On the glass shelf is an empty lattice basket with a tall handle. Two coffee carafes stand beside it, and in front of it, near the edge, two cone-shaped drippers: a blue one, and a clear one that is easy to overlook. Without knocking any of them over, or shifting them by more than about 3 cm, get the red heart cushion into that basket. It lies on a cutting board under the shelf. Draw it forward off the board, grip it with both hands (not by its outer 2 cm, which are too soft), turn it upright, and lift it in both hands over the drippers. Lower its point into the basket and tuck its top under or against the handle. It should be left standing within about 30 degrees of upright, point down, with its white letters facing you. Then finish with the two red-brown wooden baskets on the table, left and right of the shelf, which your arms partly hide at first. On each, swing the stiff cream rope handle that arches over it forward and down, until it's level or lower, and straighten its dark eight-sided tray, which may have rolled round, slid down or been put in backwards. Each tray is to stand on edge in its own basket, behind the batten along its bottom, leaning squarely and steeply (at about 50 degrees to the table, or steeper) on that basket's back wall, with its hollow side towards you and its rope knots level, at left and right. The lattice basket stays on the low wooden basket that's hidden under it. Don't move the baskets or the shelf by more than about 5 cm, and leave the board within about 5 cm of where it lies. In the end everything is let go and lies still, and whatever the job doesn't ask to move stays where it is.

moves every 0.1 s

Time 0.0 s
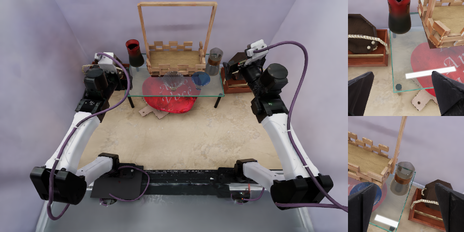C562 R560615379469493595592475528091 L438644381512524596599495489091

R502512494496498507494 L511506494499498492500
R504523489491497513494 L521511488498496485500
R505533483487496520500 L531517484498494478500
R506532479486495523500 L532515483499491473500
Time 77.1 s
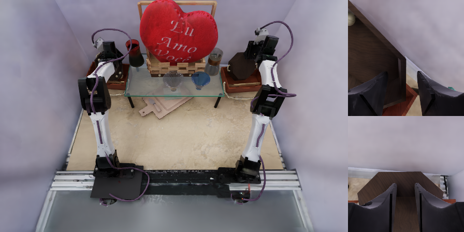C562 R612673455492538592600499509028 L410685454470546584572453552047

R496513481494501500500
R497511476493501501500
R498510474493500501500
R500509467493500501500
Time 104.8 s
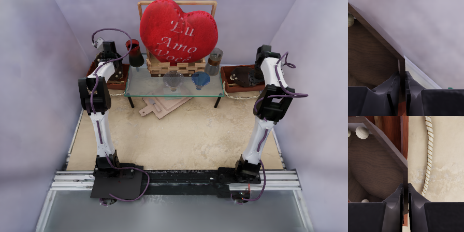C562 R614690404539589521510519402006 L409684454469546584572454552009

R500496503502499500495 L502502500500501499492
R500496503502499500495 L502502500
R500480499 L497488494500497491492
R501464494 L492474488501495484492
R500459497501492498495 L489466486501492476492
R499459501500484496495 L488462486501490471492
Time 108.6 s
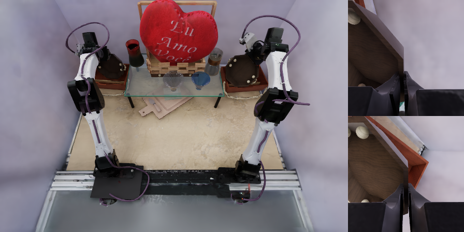C562 R608662427494569572566449555006 L399675452480562576510424564006

R500484519513470484495
R499485519513470485495
R495488520514469486495
R490490523515468488495
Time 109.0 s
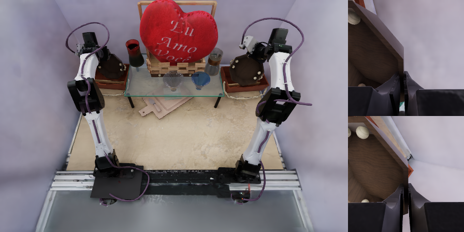C562 R610659430486565575544436563006 L399675452480562576510424564006

R488494525515468488495
R487499526515468489495
R488504526514469490495
R489504525513472491495
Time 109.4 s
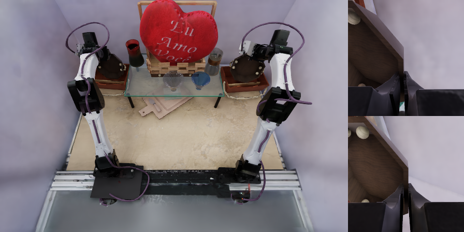C562 R608660434474561575520427566006 L399675452480562576510424564006

R490499522513475493495
R490493520514477494495
R489491517514477495495
R489492517514478495495
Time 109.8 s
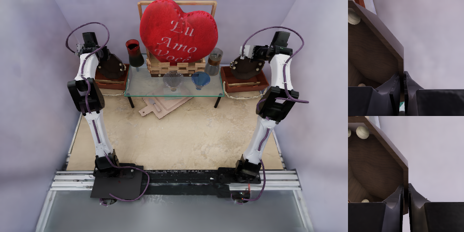C562 R608660438466557575503421561006 L399675452480562576510424564006

R489496514511481496495
R490499510508485499495
R490499506506489501495
R491498504505491502495
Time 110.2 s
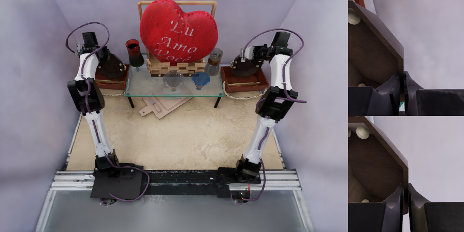C562 R607660440462554575495418557006 L399675452480562576510424564006

R492497504504493502495
R493498504504494503495
R494498503503495503495
R495499503503496502495
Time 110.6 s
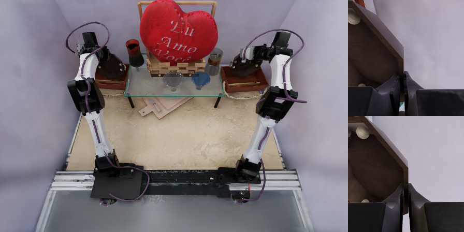C562 R606660441458553574494417555006 L399675452480562576510424564006

R497499503502497501495
R498499503
R500500502
hold
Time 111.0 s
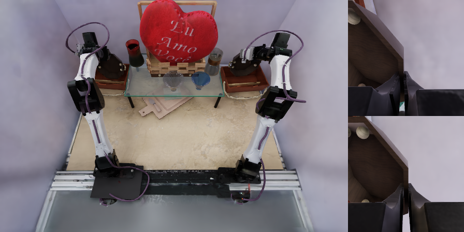C562 R605661441455551573493416554006 L399675452480562576510424564006

R501497500
R501496500
R501497499
R500498499
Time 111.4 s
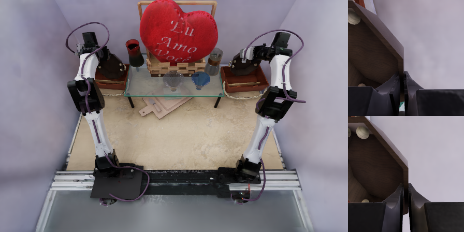C562 R605660442455551574493416554006 L399675452480562576510424564006

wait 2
R501512502497501500495
R502524505494500500495
R503534507492500501495 L499504501499500499495
R503545507489500501495 L497508503497500498495
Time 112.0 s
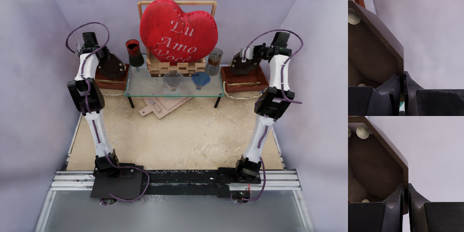C562 R606661444456550574492415553006 L399675452480562576510424564006

R501550501488500501495 L496511505496500497495
R499546498489500501495 L496517506495499497495
R499536495491501500495 L495527503493499496495
R499530496494501500495 L494534500490498495495
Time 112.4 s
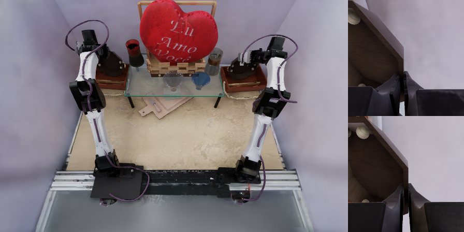C562 R606673445454555570493420559006 L398674455480561576510424564006

R499525497495501500540 L494531499491498495540
R500516497497501499540 L495525498493498496540
R500516496495501499535 L497522495494498496535
R499514494495501500500 L497523494493498497500
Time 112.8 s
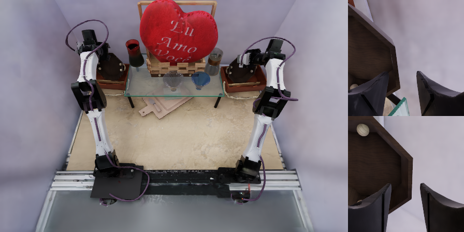C562 R606675446454555570492419558046 L398675456481562576510424565045

R499512494495502500500 L497524494493498497500
R499512494494502500500 L497524493493498497500
R499510493495502500500 L497524494493498497500
R500503495496502500500 L497523494493499498500
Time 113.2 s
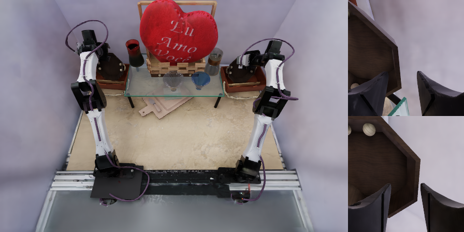C562 R607678445455557569493421560046 L398676455481564575508425566046

R507491484497501500500 L501509484494499498500
R513476475 L506489474496500499500
R514471465499503504500 L507472464501503503500
R515467461501506508500 L508455456505506507500
